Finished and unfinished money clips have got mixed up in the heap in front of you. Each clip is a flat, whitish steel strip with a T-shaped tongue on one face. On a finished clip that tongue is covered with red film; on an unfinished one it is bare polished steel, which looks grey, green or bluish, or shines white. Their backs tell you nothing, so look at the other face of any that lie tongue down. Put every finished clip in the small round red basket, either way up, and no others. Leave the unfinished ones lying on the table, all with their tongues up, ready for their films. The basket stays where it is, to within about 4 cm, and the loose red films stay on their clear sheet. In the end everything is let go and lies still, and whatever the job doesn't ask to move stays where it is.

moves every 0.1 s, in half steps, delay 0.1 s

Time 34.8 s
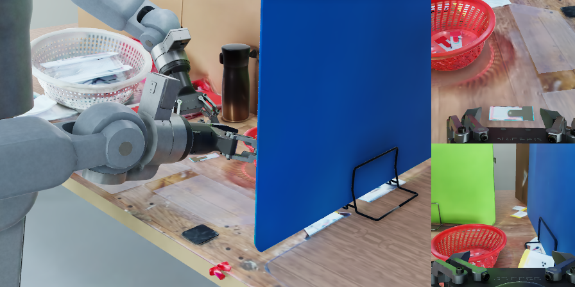C522 R521586470573527562565501424103e392561371 L495613527533572439412500452078e394511585

L500488500
hold
hold
hold
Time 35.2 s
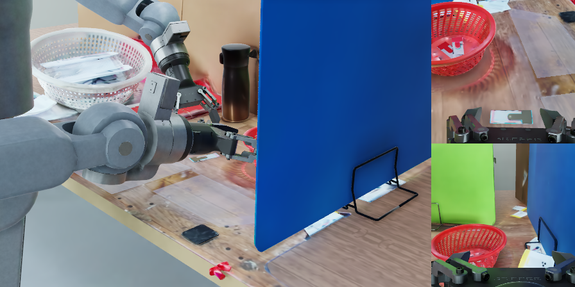C522 R521586470573527562565501424103e392561371 L495610527533572439412501453078e393509586

hold
L497500503499494501460
L496500507497490500460
L491500516496482499467
L487500518493476499486
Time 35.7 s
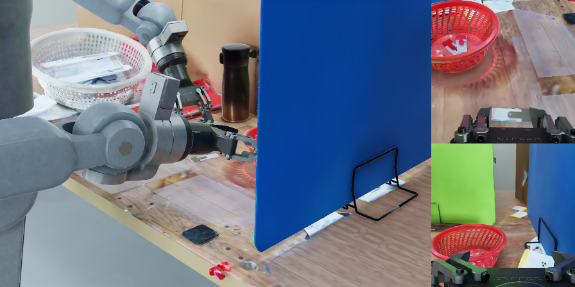C522 R521586470573527562565501424103e392561371 L494610528536571440415500448045e390509586

L481500521491470498495
L480498522490468496500
L479500524489468498500
L480498522489468498500
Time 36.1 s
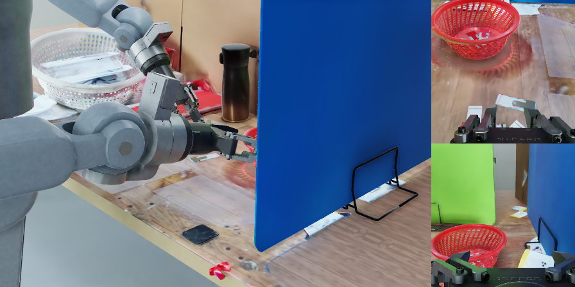C522 R521586470573527562565501424103e392561371 L491609534550567445428497430036e378510587

L482498524490466496500e432514496
L479498524490466496500e433514494
L479500521489466498500
L480498522489468498500
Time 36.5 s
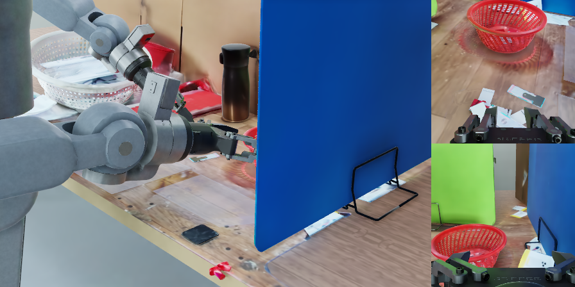C522 R521586470573527562565501424103e392561371 L487609541564562455448493415036e365512587

L481498521490470496500
L486498519491474498500
L487500512493480499500
L492496512494482498500
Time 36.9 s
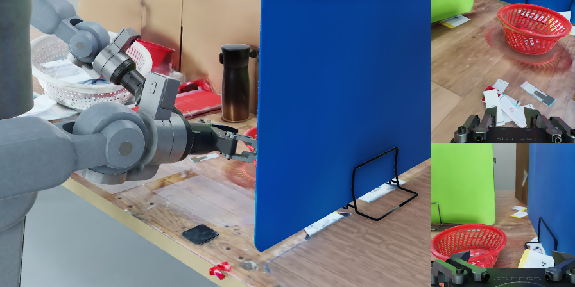C522 R521586470573527562565501424103e392561371 L484609545573559465466487407036e357511586

L492498509496486499500
L493498507497488497500
L496498510497488497500
L495500506497492500500
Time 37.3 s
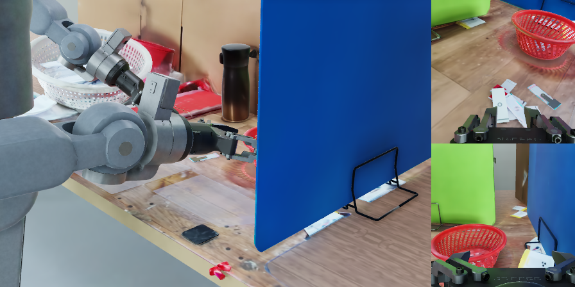C522 R521586470573527562565501424103e392561371 L482609548577557471476485404036e354511585

L496500507497492500500
L496498510497490497500
L496500504499494499500e488508495
hold
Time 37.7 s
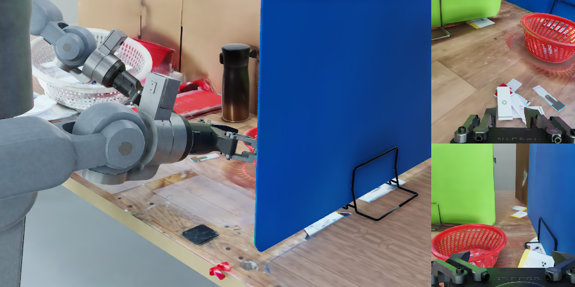C522 R521586470573527562565501424103e392561371 L481609549579556475481483403036e352511585

hold
hold
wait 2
L517508499501496496500
L534518498499492492500
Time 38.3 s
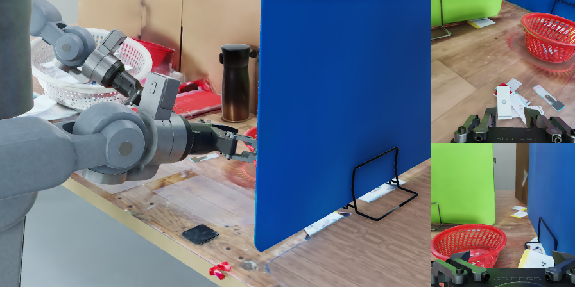C522 R521586470573527562565501424103e392561371 L482609549580556476482483403036e352513584

L546530493499490489500
L551538500499488489500
L533536499500492494500
L513532503
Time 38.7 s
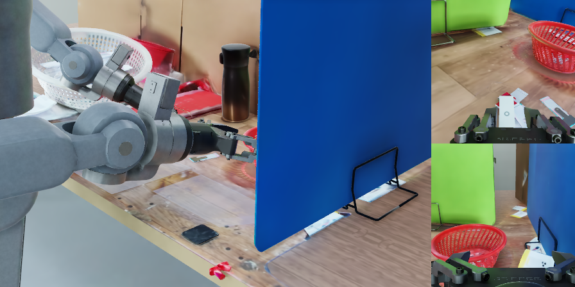C522 R521586470573527562565501424103e392561371 L491614547585549481487484402036e359519584

L505520507
L503512503
L500506503500500500480
L500504500500500500480
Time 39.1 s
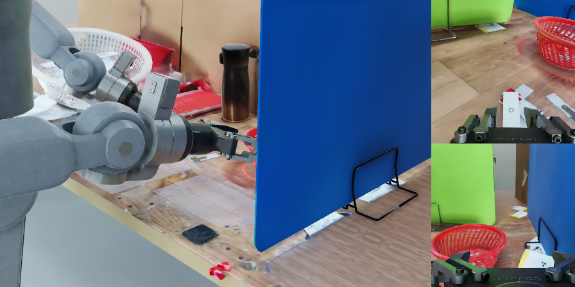C522 R521586470573527562565501424103e392561371 L492617548585549482488484402034e362522584

L500502500500500500486
hold
L500494500
L500486500
L500454500510498501506
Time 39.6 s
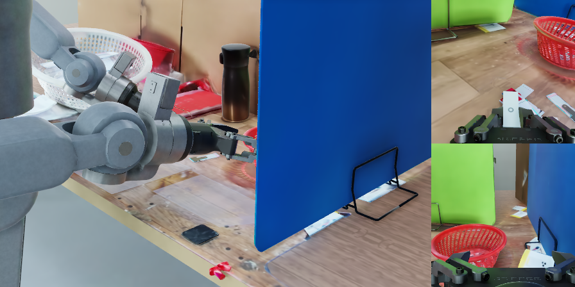C522 R521586470573527562565501424103e392561371 L492617548585549482488484402021e361521584

L503424500518498500500e465476501
L506414490521500500500e467478501
L505428491521498500500
L502458489511500499500
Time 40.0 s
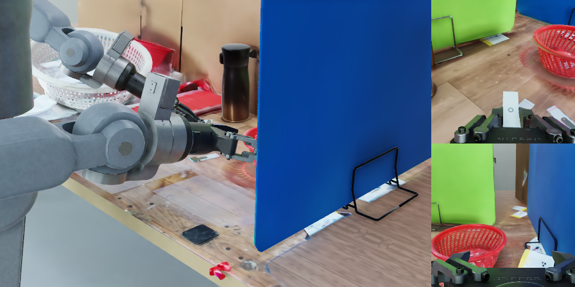C522 R521586470573527562565501424103e392561371 L491606549584553491491497400021e356518584

L504478493
hold
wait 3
L501498499520512499500
L501498499541526496500
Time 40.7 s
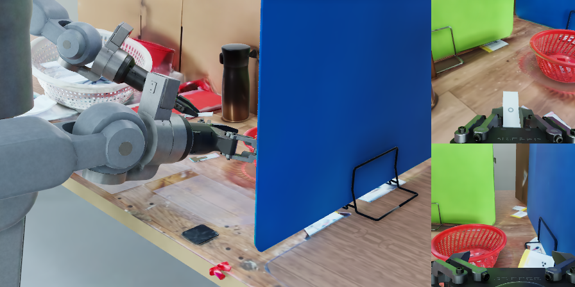C522 R521586470573527562565501424103e392561371 L492602548585553492489503401021e356516584

L500500500563540495500
L499502499578548494500
L500502500582550492500
L500502497582552492500e504498501
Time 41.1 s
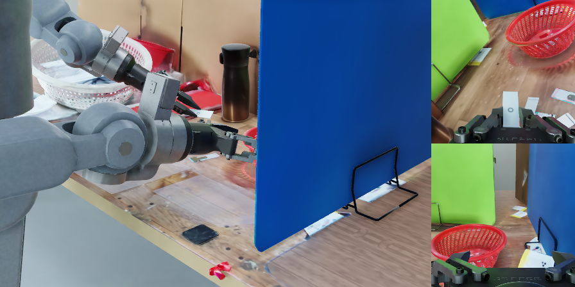C522 R521586470573527562565501424103e392561371 L492602549585553493462550422021e357514585

L500502497583552494500e503498500
L500502500582550492500
L500502500580552494500
L500502500582552495500
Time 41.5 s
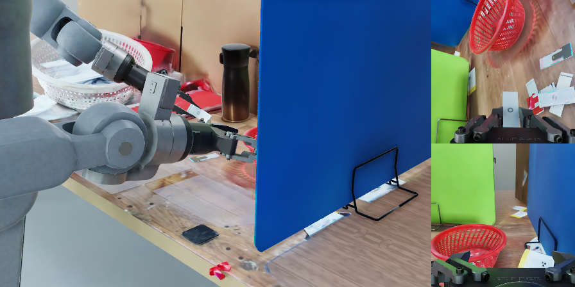C522 R521586470573527562565501424103e392561371 L492602548585553492447583483021e358512586

L500500503583550494500
L500502500582550492500e509492502
L500502497582552492500e509494502
L500502497582552492500
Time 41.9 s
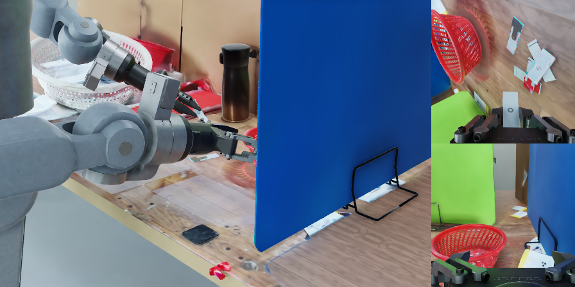C522 R521586470573527562565501424103e392561371 L492601549585553493459573554021e361509587

L500504497582552495500
L499502499582552495500
L499500499568542493500
L499502499552534495500e503500500
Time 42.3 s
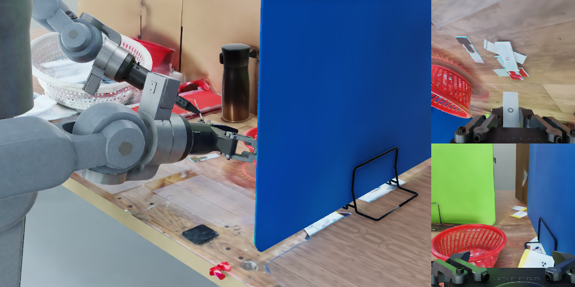C522 R521586470573527562565501424103e392561371 L492601549585553493490528595021e364506588

L492510506531520495500e490506499
L484514524517508493500
L471534539515508492500
L467542543516510491500
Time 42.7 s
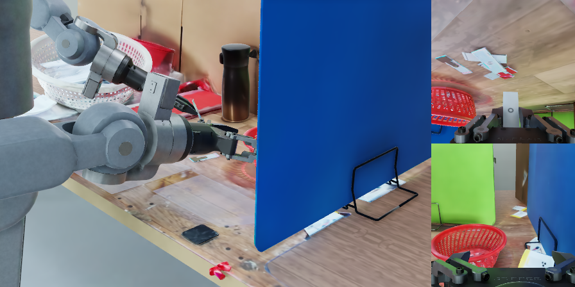C522 R521586470573527562565501424103e392561371 L491602551587549492506506600021e363506587

L474550536510504495500
L487548518503502500500
L496532502
L496522502
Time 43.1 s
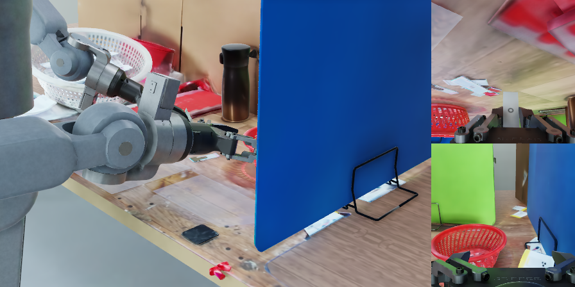C522 R521586470573527562565501424103e392561371 L487610556588546492509500600021e363509587

L497512500501500501515
L499508499501500501515
L499504499500500500511e493508499
L497504497e491508498
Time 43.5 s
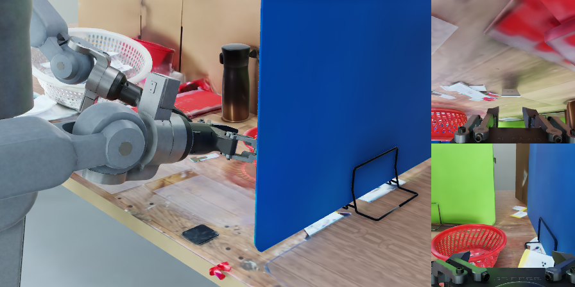C522 R521586470573527562565501424103e392561371 L487611556588546492509499600033e363509587

L490488502
L485470502
L483456498
L484454494
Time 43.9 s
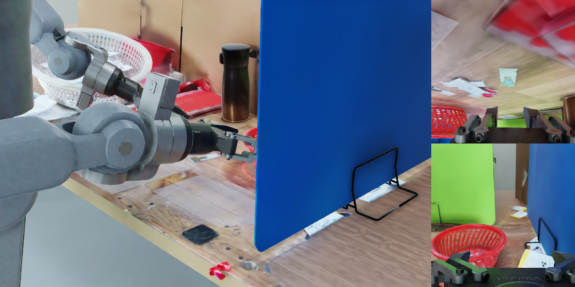C522 R521586470573527562565501424103e392561371 L485608557588547493509499600034e360508587

L491472495
L498490493
L500500494
hold
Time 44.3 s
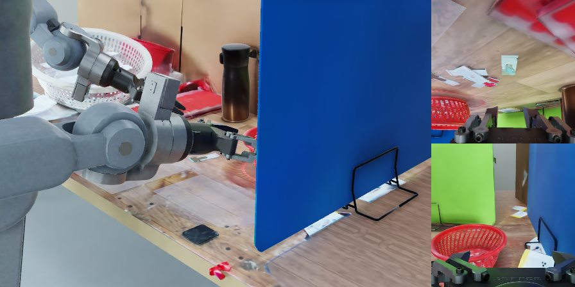C522 R521586470573527562565501424103e392561371 L483603557588547492509500600034e355506586

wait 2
L500500497476488503500
L500500497453476504500
L501498499428462506500
L500500500411452510500
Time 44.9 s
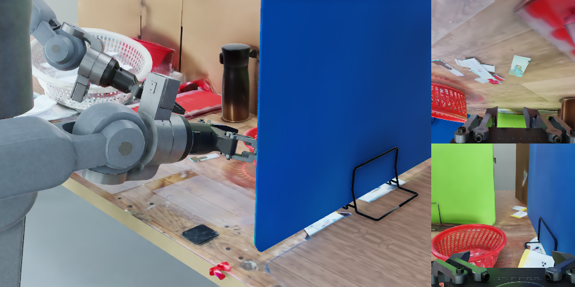C522 R521586470573527562565501424103e392561371 L483603556588547492496524597034e355506586

L500496503407450508500
L501498501407450508500
L499500501407450508500e477522490
L499498501407450508500e475524489
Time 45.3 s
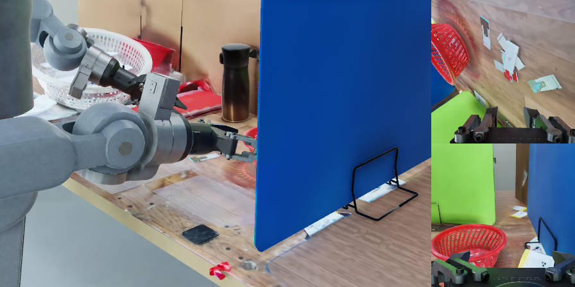C522 R521586470573527562565501424103e392561371 L484603556588547491463577552034e352508585

L498502506407448508500
L500502503407448508500
L500502503407450508500
L500500503407450508500
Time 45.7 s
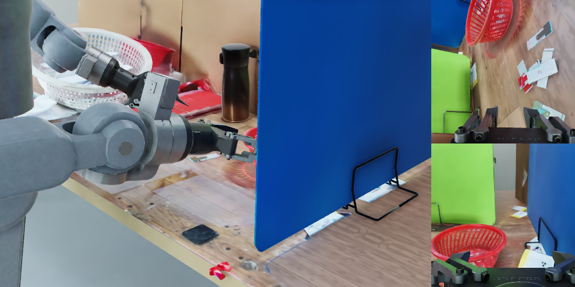C522 R521586470573527562565501424103e392561371 L483603556588547491452584474034e349512583

L499500507407448508500
L498500506407448508500
L497500503424460507500e484516491
L499500501442470505500e484516491
